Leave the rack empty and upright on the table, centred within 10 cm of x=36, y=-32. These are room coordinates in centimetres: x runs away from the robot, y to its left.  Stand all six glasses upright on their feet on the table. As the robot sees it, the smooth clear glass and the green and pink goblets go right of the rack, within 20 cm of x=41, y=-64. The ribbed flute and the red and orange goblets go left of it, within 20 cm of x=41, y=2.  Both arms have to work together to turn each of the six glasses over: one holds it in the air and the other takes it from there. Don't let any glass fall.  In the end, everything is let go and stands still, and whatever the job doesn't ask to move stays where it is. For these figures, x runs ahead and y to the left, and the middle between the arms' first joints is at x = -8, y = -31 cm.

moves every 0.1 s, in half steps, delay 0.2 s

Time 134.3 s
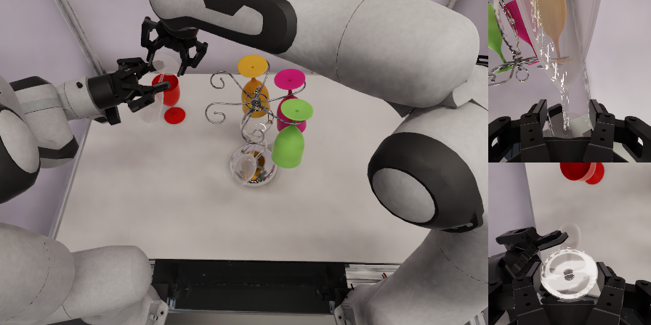C560 R455637394458591497590542488056e558576304 L453643395595494532468481593047e421569289

hold
L498504502
L498504502
L498502502
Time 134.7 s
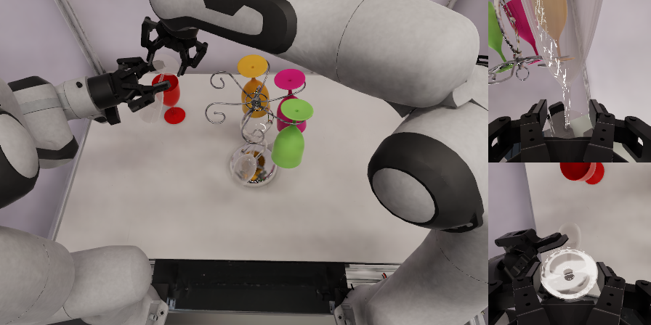C560 R455637394458591497590542488056e558576304 L453642395595494532468481593047e421569288

L498502502
L496502502
hold
hold
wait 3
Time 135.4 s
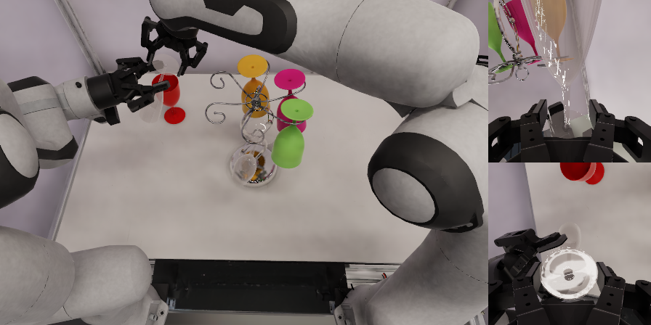C560 R455637394458591497590542488056e558576304 L453642395594494532467481593047e421569288

L500502500500500500460
L500502502500500500460
L500502502500500500460
L500502502500500500471
L500502502500500500487
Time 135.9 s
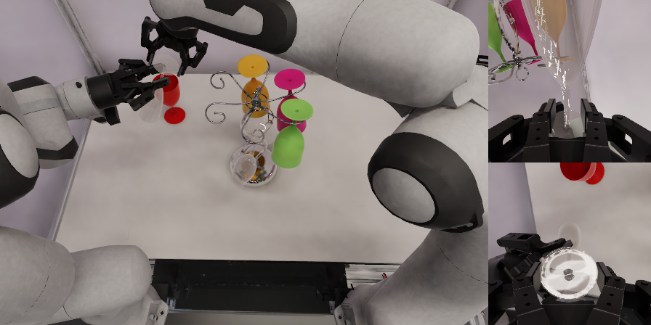C560 R455637394458591497590542488056e558576304 L453642395595494532467481593021e421569288

L500502500500500500493
L500502500500500500493
L500502500500500500493
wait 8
R500498498500500500528
R500498498500500500528
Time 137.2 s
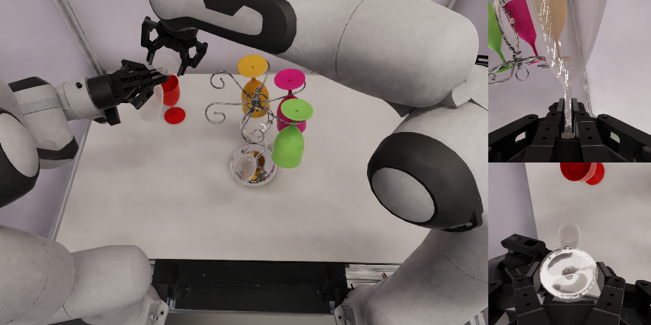C560 R455637395458590497590542488056e558577304 L453643395594494532467481593007e421569288

R500498500500500500528
R500498500500500500522
R502498500500500500510
hold
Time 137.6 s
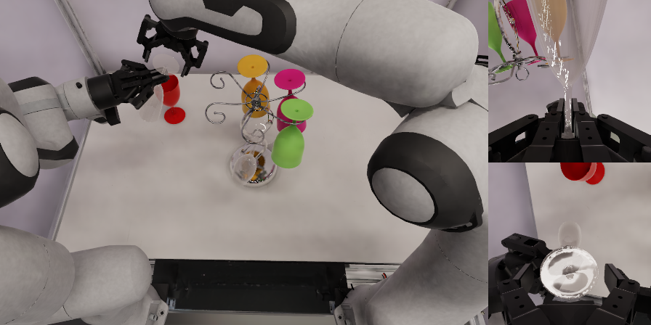C560 R454637394458590497590542488080e558577304 L453643395594494532467482593007e421569288

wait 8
R508488501
R512478501
R533456505500508498500 L492504499504500504493
R551440507499516494500 L484506495509498505493
R563448510497530490500 L463516489521496512493
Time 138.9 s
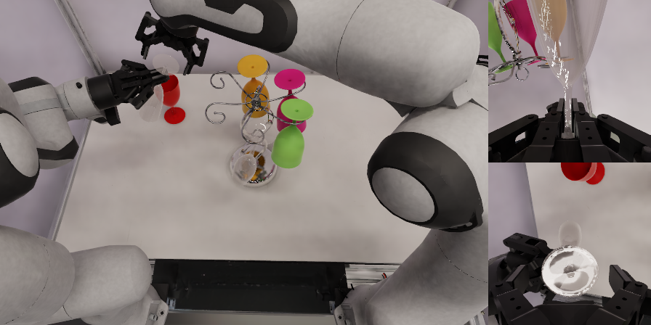C560 R455636395457590497590542488085e559576304 L453643395594494532467481593007e421569288

R571466512497542484500 L446526483532494519493
R574488513496548480500 L444536485549494532493
R571504512496550478500 L453540488560494541493
R571514512496552478500 L470540497569494548493
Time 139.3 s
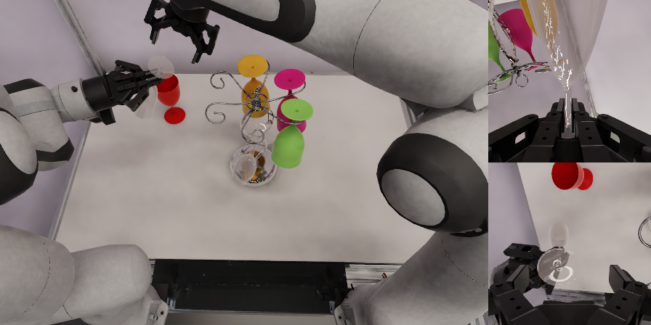C560 R462628397460591500589539475085e561575302 L449644395594496535466468588007e421569288

R573516509496552478500 L482538502571496550493
R575516509498552478500 L488536503573498552493
R575512507498552478500 L492534503573498554493
R575510507498552478500 L494536505573500556493
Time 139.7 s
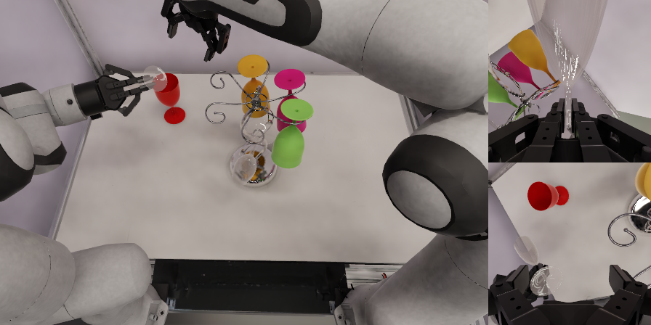C560 R470629400468595505583530452085e562574301 L443650396592503540473432568007e420569288

R575508507498552478500 L495534507573500556493
R575508507498552478500 L493532507574502558493
R573508509498552478500 L493532511574504558493
R571506510498552478500 L491532513572506558493
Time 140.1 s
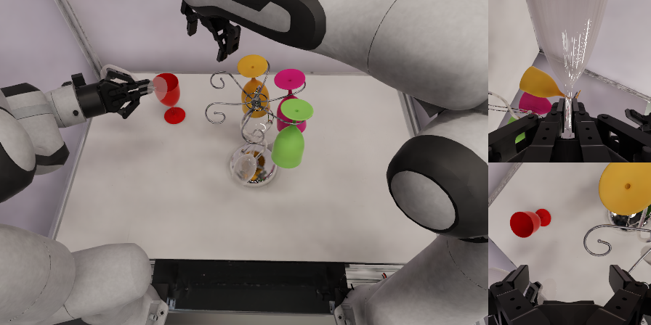C560 R479630403479597508570521432085e563574300 L441656398589512544496406535007e420569288

R571506512498552478500 L491532515572508558493
R570502514500552478500 L492536519570508558493
R568500518500552478500 L490538523568510560493
R564502520500552478500 L490546525568510560493
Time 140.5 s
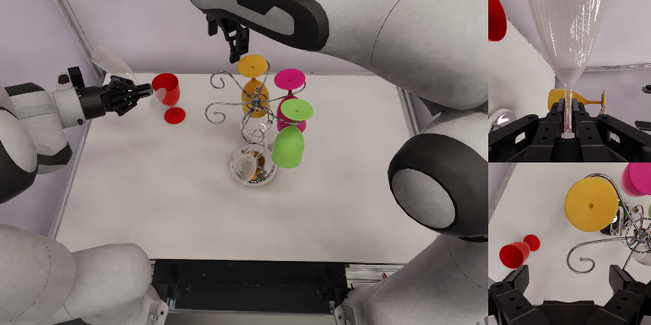C560 R489632404490599508552512416085e564574300 L438662401585521548526403497007e421569288

R562506522500552478500 L490550525566512560493
R555528527500546480500 L490566525566512560493
R549550530500542482500 L490582523564514560493
R533560527501528486500 L494608519560516561493
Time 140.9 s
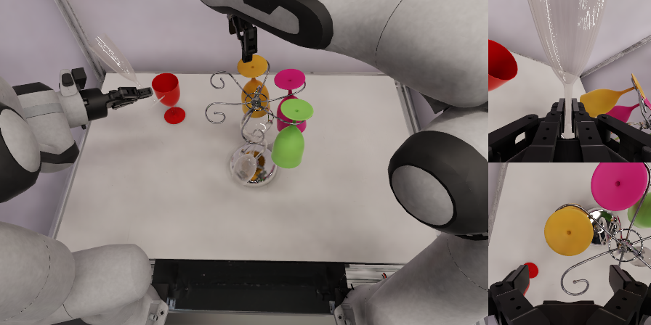C560 R499632405501600506530505405085e564574301 L436668404580529553553424462007e421569290

R522560522503516490500 L495628516556518559493
R513542515503510492500 L499644512549518556493
R509524513507506493500 L501652510545518552493
R507510511507504493500 L499650512539516549493
